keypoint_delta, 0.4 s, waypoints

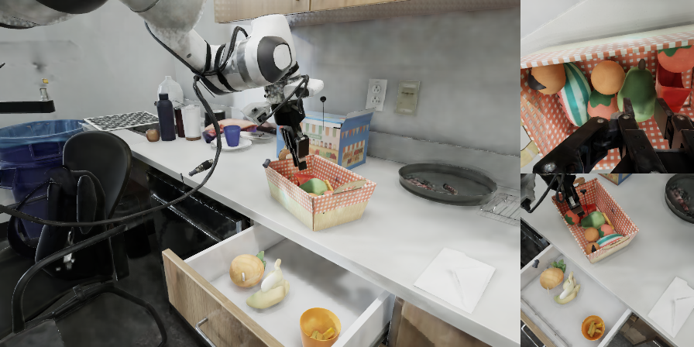R 98 266 756, 24 97 5, -26 1 97, 27. Camera 589, 0 36 93, 100 1 0

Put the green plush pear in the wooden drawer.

R513567505503499508503498499
